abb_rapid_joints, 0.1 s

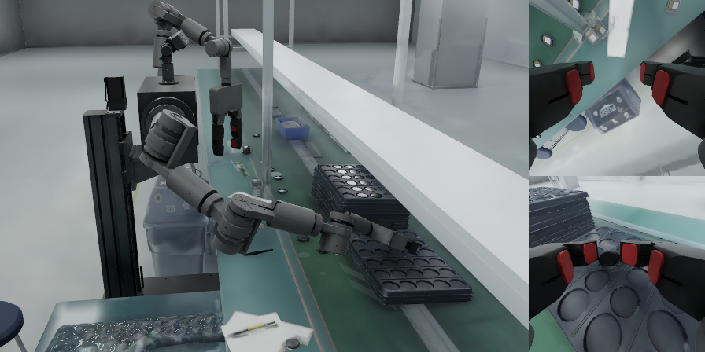R joints 151 -50 12 43 -33 35 -79, 756 -328 86, 66 56 -51, 62 -78 -6, 11. L joints 98 -75 57 117 19 66 2, 223 402 216, -1 0 -100, -70 -71 1, 106. Camera 94 -1768 879, 13 93 -34, 99 -13 0
T_ROB_R: MoveAbsJ [150.9,-50.1,11.7,43.1,-33.5,35.1,-79.4], vmax, fine, tool0;
T_ROB_R: g_MoveTo 11.0;
T_ROB_L: MoveAbsJ [97.8,-74.8,57.1,117.0,18.6,65.9,1.9], vmax, fine, tool0;
T_ROB_L: g_MoveTo 106.0;

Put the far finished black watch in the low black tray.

T_ROB_R: MoveAbsJ [150.8,-50.4,11.8,42.5,-33.3,35.5,-79.7], vmax, fine, tool0;
T_ROB_R: g_MoveTo 1.6;
T_ROB_L: g_MoveTo 105.8;
